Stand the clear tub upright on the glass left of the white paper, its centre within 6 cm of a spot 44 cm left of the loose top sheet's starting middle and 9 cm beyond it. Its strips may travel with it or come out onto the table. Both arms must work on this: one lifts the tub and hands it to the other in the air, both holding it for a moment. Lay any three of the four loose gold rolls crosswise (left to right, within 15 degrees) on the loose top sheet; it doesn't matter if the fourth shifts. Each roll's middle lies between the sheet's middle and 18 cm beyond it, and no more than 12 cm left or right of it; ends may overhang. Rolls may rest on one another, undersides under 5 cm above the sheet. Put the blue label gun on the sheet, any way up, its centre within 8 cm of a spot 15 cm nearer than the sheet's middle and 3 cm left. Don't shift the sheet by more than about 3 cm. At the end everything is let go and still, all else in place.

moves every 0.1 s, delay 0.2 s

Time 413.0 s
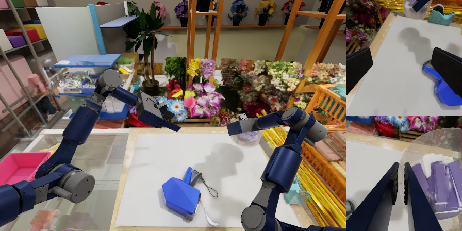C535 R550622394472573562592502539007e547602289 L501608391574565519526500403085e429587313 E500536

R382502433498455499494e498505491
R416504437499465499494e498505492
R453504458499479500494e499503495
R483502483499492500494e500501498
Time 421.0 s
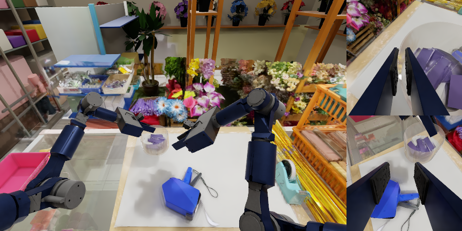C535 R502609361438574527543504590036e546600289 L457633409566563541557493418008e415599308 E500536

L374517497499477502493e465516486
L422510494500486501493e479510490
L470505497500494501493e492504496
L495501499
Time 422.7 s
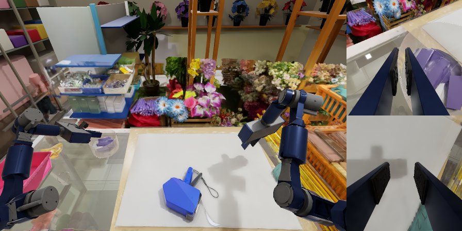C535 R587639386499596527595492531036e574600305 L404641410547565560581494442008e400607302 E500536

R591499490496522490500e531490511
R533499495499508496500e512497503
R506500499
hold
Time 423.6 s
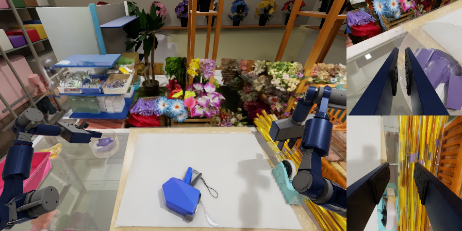C535 R623640384520596518598479502033e586597310 L404641410547565560581494442008e400607302 E500536

R501510501 L500508500
R502509501 L500508501500501499493
R502508501 L500507501
R501506500 L500504500
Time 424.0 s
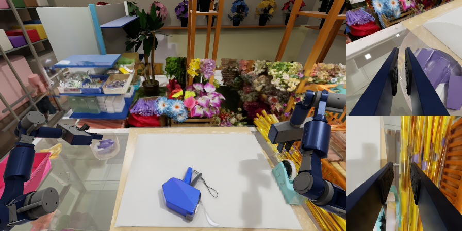C535 R624644384519597518598480503025e587598309 L404646410548565559581493442008e400607302 E500536

R501506500 L500504500
R501506501 L500505500
R501506501 L500505501
R501505501 L500504501
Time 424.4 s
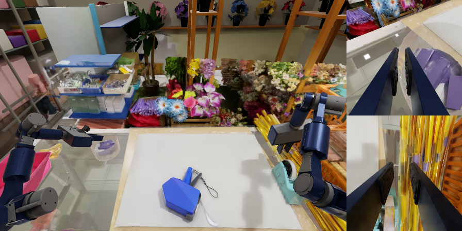C535 R624646385519597518598480503025e587598309 L404647411548565559581493442008e399607302 E500536

R501504500 L500504500
R501504500 L500503500
R501504501 L500503500
R501504501 L500503500
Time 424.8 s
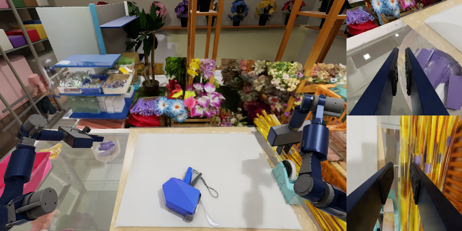C535 R624648385519597518598480503025e587599309 L404649411548565559581493442008e399608301 E500536

R501504500 L500504500
R501504500 L500504500
R501504501 L500503500
R501504501 L500503501
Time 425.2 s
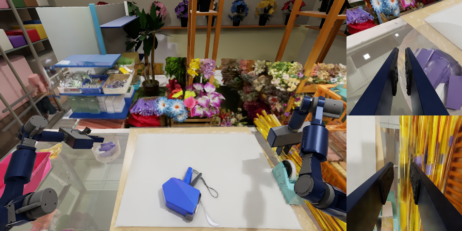C535 R625650385519597518598480503024e588599308 L404651411548565559581493442008e399608301 E500536

R501504500 L500503501
R501504500 L500503500
R501503500 L500503500
hold
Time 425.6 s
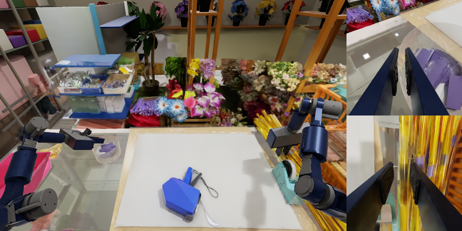C535 R625652386519597518598480503024e588600308 L404652411548565559581493442008e399608301 E500536

hold
hold
hold
R500500500500500500475 L499500500499500500529
R500501500500500500475 L500500500499500500529
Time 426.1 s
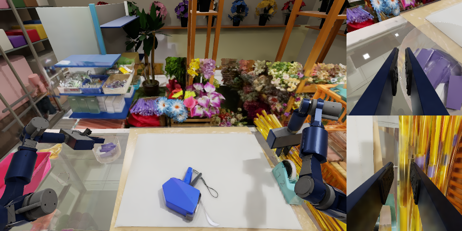C535 R625652386519597518598480503024e588600308 L404652411548564559581493442008e399608301 E500536

R500501500500500500491 L500500500500500500513
R500500500500500500491
R500500500500500500491
hold
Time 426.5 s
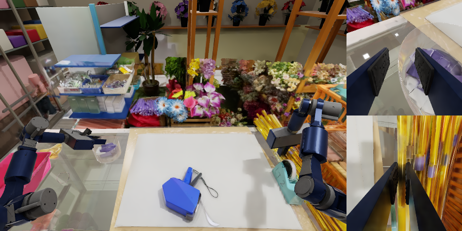C535 R625652386519597518598480503009e588600308 L404652411548565559581492442036e399608301 E500536

R500494500 L499495498
R500488500 L497490496
R499486500 L497489496
R499486501 L497489496
R499486501 L496489495
R499486500 L496489495
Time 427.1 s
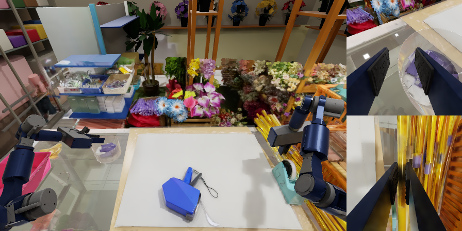C535 R625649385519597517598480503009e588599309 L403648410549565559581492442036e399608301 E500536

R499486500 L497489496
R500488500 L498491497
R500488500 L497491497
R499487500 L496489496
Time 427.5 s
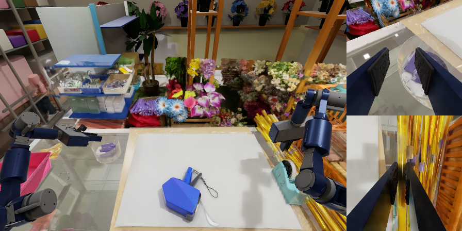C535 R625643385519597517598480503009e588596310 L402644408549565559581492442036e399608301 E500536

R499486501 L497489495
R500485501 L497489495
R500485500 L497489496
R499486500 L496488496
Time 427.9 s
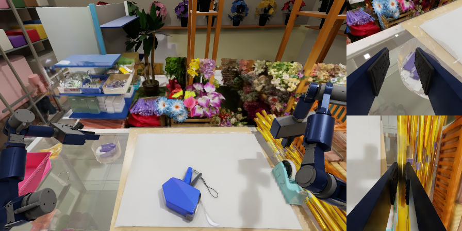C535 R624637385519597517598480503009e588593312 L401639406549565559581492442036e398608301 E500536

R499486500 L496488495
R499489500 L497491496
R500495500 L499497499
hold
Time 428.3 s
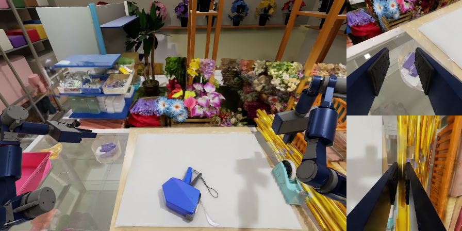C535 R624632385519597517598480503009e588591313 L400634404549565559581492442036e398607301 E500536

hold
hold
R489501508501494499491e497500500
R460503528502478497491e488497500
R420505547503460496491e479493500
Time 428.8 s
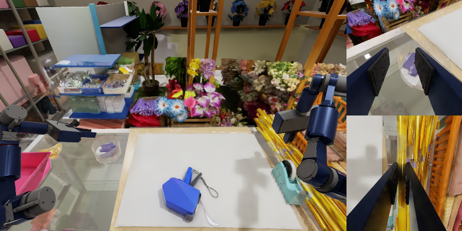C535 R624631386519597518598480504009e587590313 L399634404549565559581492442036e398607301 E500536

R382507554505448495491e471489500
R357509546507442494492e467488498
R344511529507439493492e465486496
R351513509507444493492e466485495
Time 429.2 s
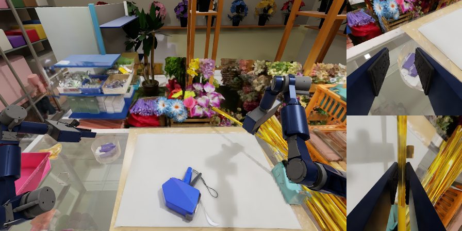C535 R585633405510594533575471560009e579587313 L399634404549565559581492442036e398607301 E500536

R373514493507454494492e471488494
R404512487506465495492e478491494
R444507489504479497492e487494496
R479502495501493499492e495498499
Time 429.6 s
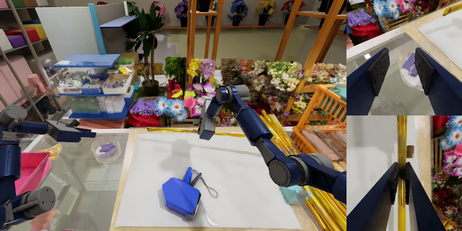C535 R527639408488590542509459591009e566581311 L399634404549565559581492442036e398607301 E500536

R497501499
hold
hold
hold
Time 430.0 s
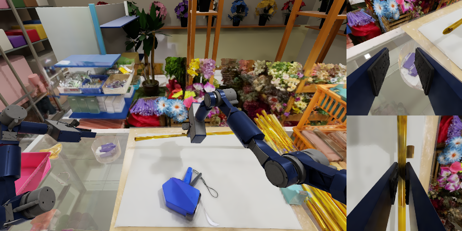C535 R518640406485589543497457590009e563580311 L399634404549565559581492442036e398607301 E500536

R500506501500499501492
R500512501
R500514500500499502492
R500514500
R500513500500499502492
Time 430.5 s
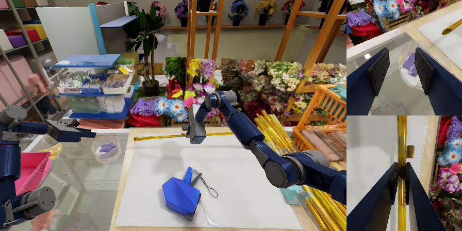C535 R517642407483589543497456590009e564581310 L399634404549565559581492442036e398607301 E500536

R500512500
R500511501500499501492
R500509501
R500508500500500502492
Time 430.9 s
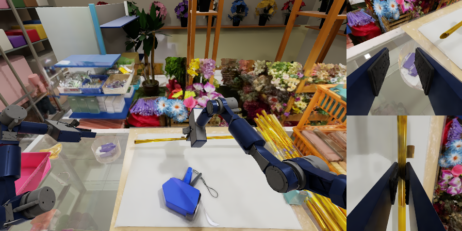C535 R517647407481588543497456590009e565584310 L399634404549565559581492442036e398607301 E500536

R500508500
R501508500
R500507500500499501492
R500506500
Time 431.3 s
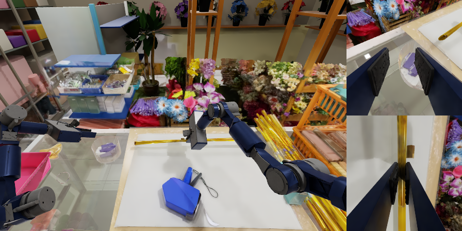C535 R517651407479588543498456590009e565585309 L399634404549565559581492442036e398607301 E500536

R500505500
R500505500
R500504500
R500504500500499501492
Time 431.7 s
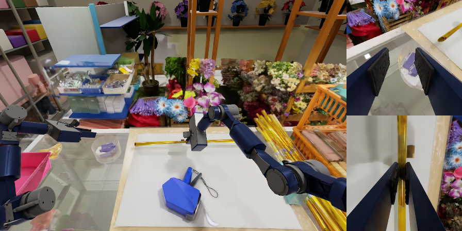C535 R517653407478588543497456590009e566586309 L399634404549565559581492442036e398607301 E500536

R500504500
R501504500
R500504500
R500504500
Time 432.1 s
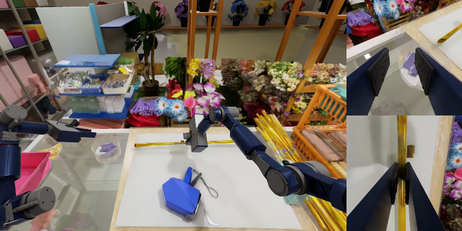C535 R517655407476587542497456590009e566587309 L399634404549565559581492442036e398607301 E500536

R500504501500500501492
R500504501
R500504500
R500504500
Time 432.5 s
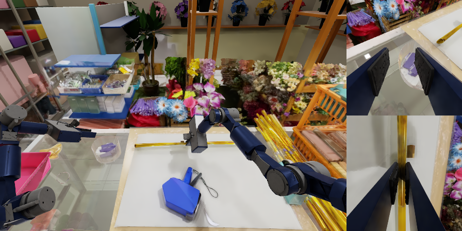C535 R517656407476587542497456590009e566587309 L399634404549565559581492442036e398607301 E500536

R501502500
hold
hold
hold
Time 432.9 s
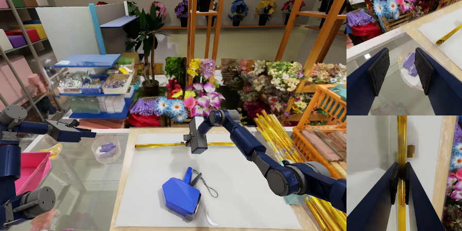C535 R517657407476587542497456590009e566587309 L399634404549565559581492442036e398607301 E500536

hold
R500501500500499501515
R500501500500499501515
R500500500500500500507
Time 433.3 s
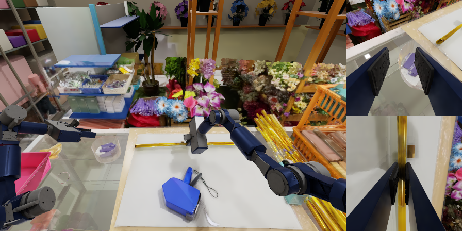C535 R517657408475587542497456590012e566587309 L399634404549565559581492442036e398607301 E500536

hold
hold
hold
R500495498
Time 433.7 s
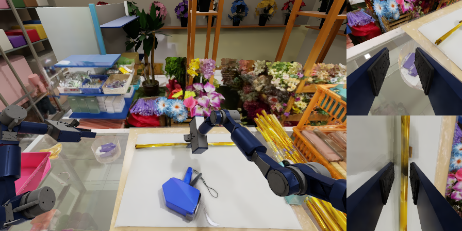C535 R517658408475587542497456590023e567588309 L399634404549565559581492442036e398607301 E500536

R500489497
R500487497
R500487496
R500487496
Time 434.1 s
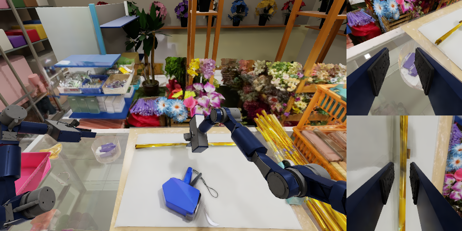C535 R517654407475587542497455589023e567589308 L399634404549565559581492442036e398607301 E500536

R500487497
R500487497
R500487497
R500493498
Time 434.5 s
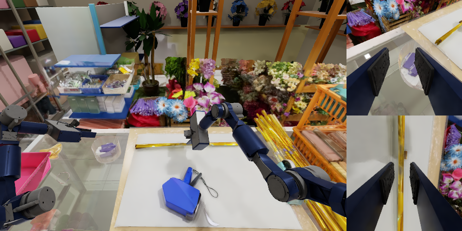C535 R517648405475587542497455589023e567590308 L399634404549565559581492442036e398607301 E500536

hold
hold
hold
hold
